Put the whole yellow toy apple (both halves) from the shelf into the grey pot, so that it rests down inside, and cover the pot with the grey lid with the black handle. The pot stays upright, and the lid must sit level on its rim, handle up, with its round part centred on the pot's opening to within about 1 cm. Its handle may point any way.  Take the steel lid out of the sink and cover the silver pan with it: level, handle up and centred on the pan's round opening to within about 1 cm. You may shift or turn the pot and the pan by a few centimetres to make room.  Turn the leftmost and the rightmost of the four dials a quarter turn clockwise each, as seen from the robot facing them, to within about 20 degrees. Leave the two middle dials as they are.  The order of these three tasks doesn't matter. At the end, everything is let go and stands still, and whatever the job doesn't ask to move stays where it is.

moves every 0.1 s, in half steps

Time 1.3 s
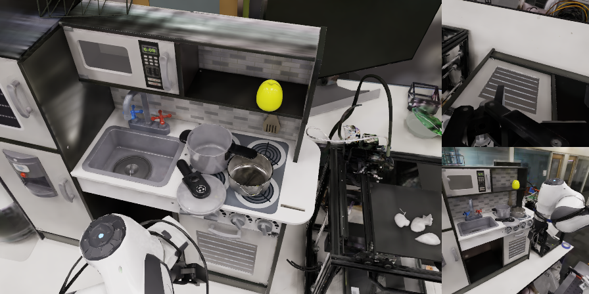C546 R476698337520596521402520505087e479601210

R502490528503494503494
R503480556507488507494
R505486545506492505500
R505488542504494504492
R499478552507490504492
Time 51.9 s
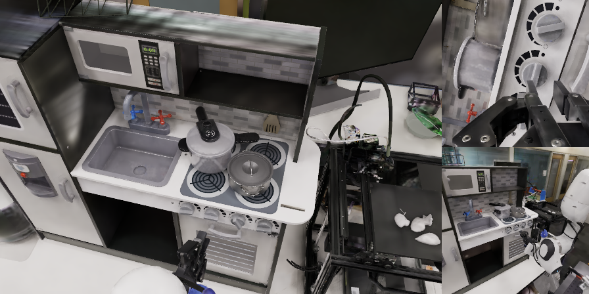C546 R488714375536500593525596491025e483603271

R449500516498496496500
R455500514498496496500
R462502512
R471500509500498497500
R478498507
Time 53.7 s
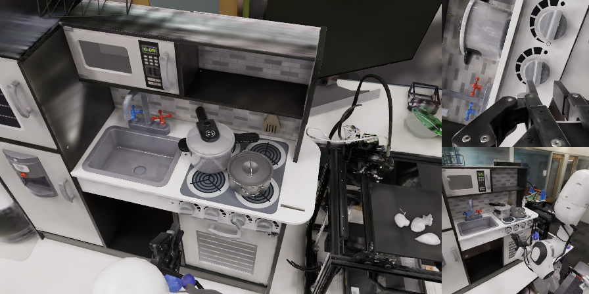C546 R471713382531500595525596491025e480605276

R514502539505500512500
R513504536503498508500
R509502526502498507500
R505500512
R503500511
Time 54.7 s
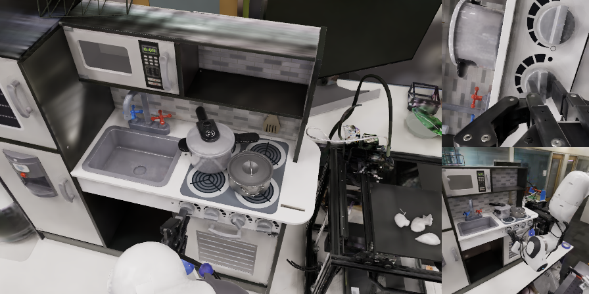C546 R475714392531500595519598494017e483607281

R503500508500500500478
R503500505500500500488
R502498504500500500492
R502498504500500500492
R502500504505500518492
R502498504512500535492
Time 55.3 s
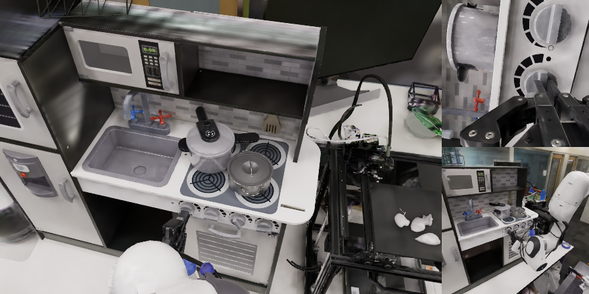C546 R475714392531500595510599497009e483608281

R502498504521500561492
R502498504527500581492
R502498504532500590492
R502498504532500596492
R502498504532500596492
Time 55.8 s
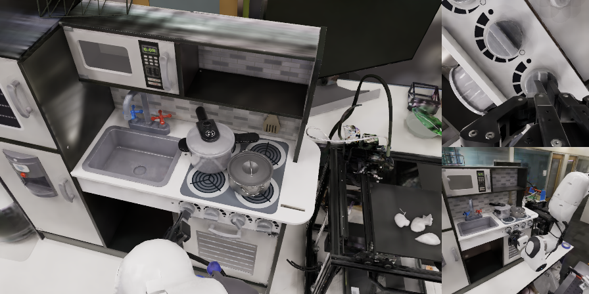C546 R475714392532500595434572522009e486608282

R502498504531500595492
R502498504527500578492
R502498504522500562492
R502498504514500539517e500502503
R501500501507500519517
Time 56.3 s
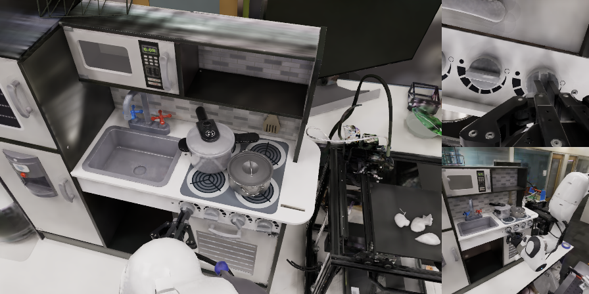C546 R475714392532500595407519531014e488609283

R501500501503500508516
R501500499501500501506
hold
hold
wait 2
R490494472500500500508
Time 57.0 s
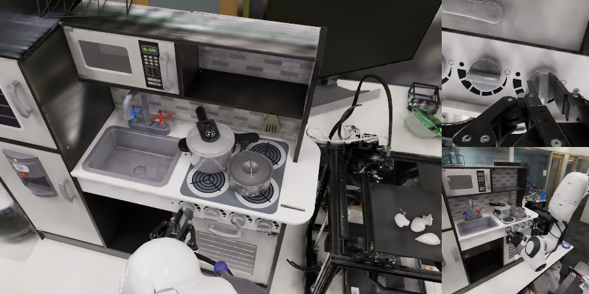C546 R475714392532500595407517531025e487609283

R483488447500500500508
R477458429500500500540
R480434432500500500535
R487438448500500500540
R491456459500500500540
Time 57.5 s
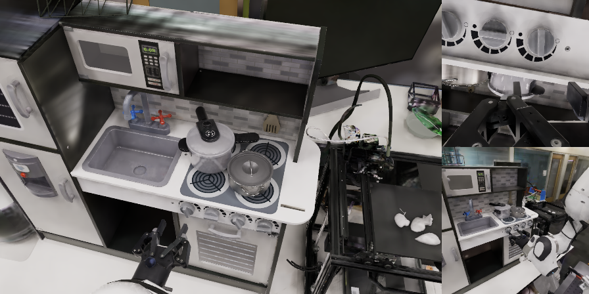C546 R470702377531499595406517530059e480600263

R498486482499502501533
R501496496499502501523
R501500501500500500514
R500502500500500500505
hold
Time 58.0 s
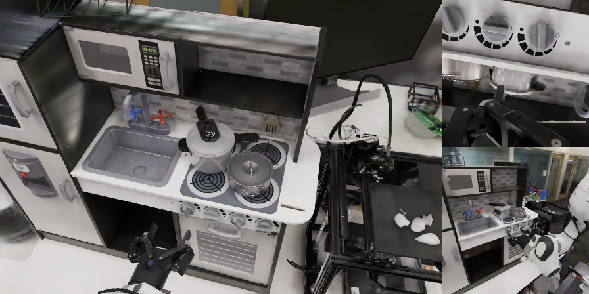C546 R470701376531500595406517531087e479599259

hold
hold
hold
hold
hold
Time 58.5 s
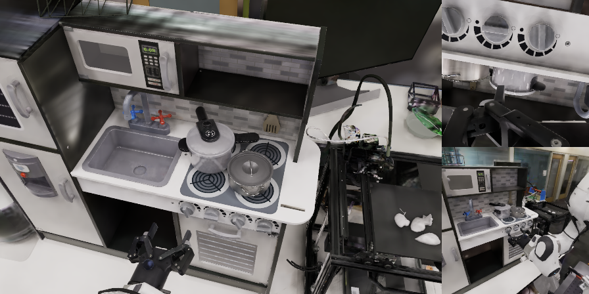C546 R470701376531500595406517531087e479599260

hold
hold
hold
hold
hold
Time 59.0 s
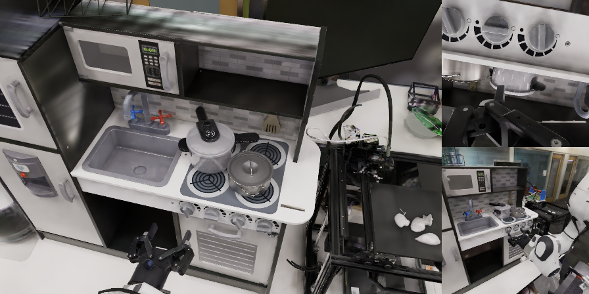C546 R470701376531500595406516531087e479599260

hold
hold
hold
hold
hold
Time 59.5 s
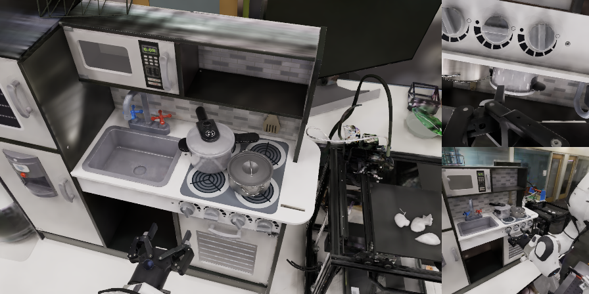C546 R470701376531500595406516531087e479599260

done
